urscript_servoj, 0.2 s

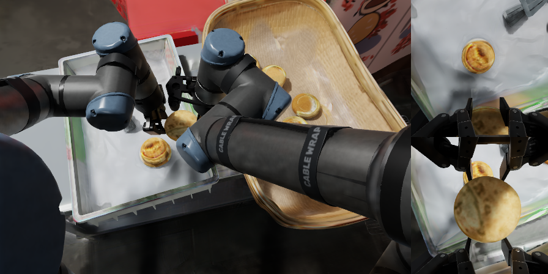R joints -46 -108 -118 -37 96 -40, 456 0 196, 1 16 -99, 100 -10 -1, 48. L joints -92 -104 -121 -46 81 -87, 467 106 198, -2 -16 -99, 100 -10 -1, 45. Camera 72 -11 894, 45 0 -89, -2 -100 -1
servoj([-0.7977, -1.8912, -2.0551, -0.6523, 1.6797, -0.7000]) # right
rq_move(116) # right
servoj([-1.6073, -1.8158, -2.1143, -0.8046, 1.4124, -1.5147]) # left
rq_move(125) # left

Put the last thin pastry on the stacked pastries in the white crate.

servoj([-0.7714, -1.9400, -2.0432, -0.6088, 1.6779, -0.6751]) # right
rq_move(115) # right
servoj([-1.5701, -1.8361, -2.1469, -0.7575, 1.4094, -1.4762]) # left
